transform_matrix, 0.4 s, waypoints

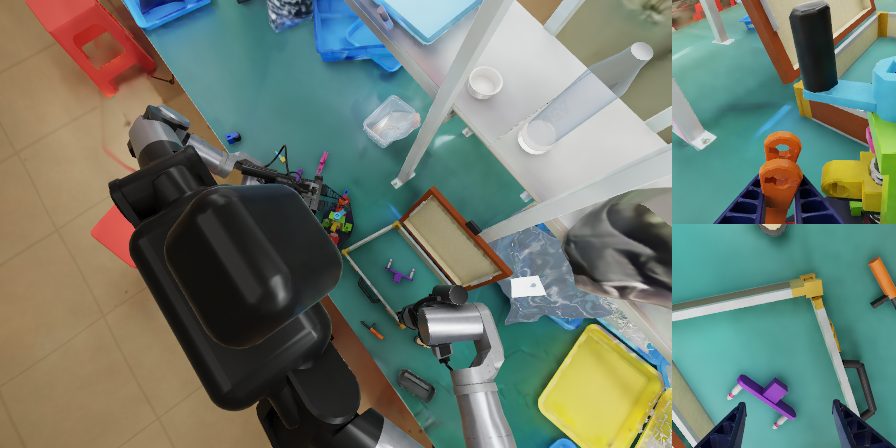R 271 -254 155, 0 0 -100, -96 29 0, 54. L 302 114 97, 68 -70 -21, -73 -65 -20, 18. Camera 118 -109 1044, 13 19 -97, 81 -58 0
right matrix: -0.293 -0.956 -0.002 0.271 -0.956 0.293 0.001 -0.254 0.000 0.002 -1.000 0.155; gripper: 0.054
left matrix: -0.005 -0.734 0.680 0.302 -0.287 -0.650 -0.704 0.114 0.958 -0.199 -0.207 0.097; gripper: 0.018

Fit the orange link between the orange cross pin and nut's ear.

right matrix: -0.293 -0.956 -0.001 0.271 -0.956 0.293 0.000 -0.254 0.000 0.001 -1.000 0.155
left matrix: 0.028 -0.694 0.720 0.308 -0.384 -0.672 -0.633 0.155 0.923 -0.259 -0.285 0.079; gripper: 0.017
